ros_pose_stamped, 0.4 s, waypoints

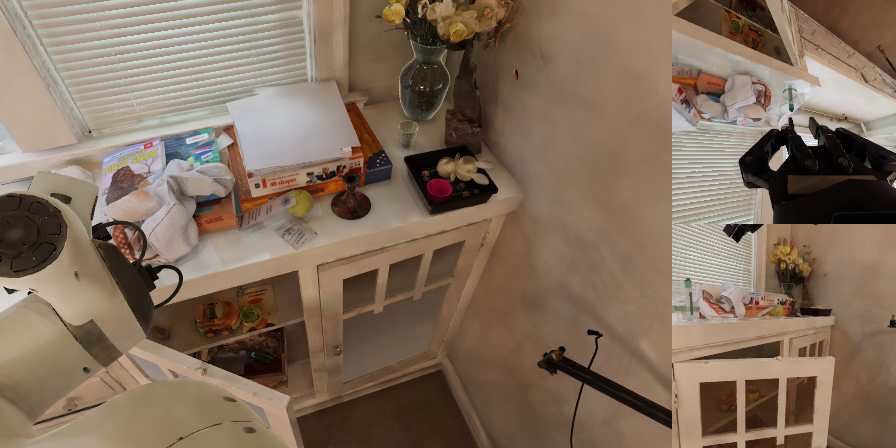R 702 138 233, 63 13 -76, -18 98 2, 34. Camera 168 -11 754, 55 -34 -76, -53 -85 -1
pose: {position: {x: 0.7019, y: 0.1376, z: 0.2325}, orientation: {x: -0.083, y: 0.935, z: 0.040, w: 0.342}}
gripper: {position: 0.0337}

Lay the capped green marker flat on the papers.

pose: {position: {x: 0.8237, y: 0.1618, z: 0.1389}, orientation: {x: -0.093, y: 0.957, z: 0.026, w: 0.275}}
gripper: {position: 0.0341}
